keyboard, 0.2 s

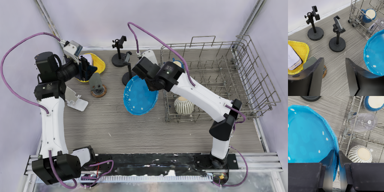R 39 696 468, -5 72 69, 93 -23 30, 6. L -236 625 510, 55 27 79, 82 -1 -57, 40. Camera 968, -1 87 50, 100 1 0

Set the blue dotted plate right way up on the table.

R> a34 f29 s12 k2 j4 x6 L> x1
